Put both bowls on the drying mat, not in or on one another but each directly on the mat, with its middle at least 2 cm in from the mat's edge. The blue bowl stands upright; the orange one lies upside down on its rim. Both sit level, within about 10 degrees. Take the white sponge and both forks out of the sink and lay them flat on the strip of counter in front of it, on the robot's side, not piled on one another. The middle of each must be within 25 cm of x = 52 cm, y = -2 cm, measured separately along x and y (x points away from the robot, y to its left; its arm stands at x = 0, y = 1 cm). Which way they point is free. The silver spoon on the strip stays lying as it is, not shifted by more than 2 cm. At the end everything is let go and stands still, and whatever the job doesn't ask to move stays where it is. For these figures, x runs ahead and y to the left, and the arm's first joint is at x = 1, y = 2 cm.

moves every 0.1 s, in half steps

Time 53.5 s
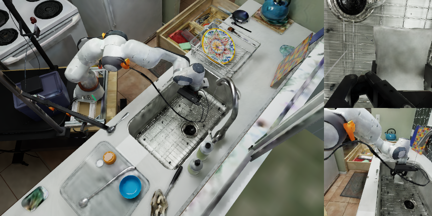C563 R550821432499600500422500562068e439711441

R490360594500506500490
R486370605500506500490
R480390623502506499490
R475406635502506499490
R465432646503506500490
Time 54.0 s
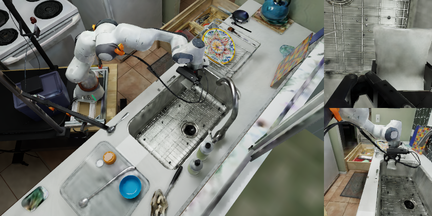C563 R547797453499600499424500565068e431701449

R461448653502508499490
R455476655502508499490
R451496653502506499490
R453528631
R460552609
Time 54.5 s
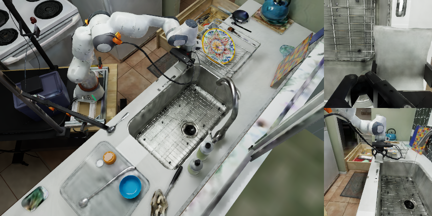C563 R537793482497600499426499567068e426696457

R479568572503504495490
R492578543503504495490
R505564522502502493490
R516548510502500493490
R525530508501500492490
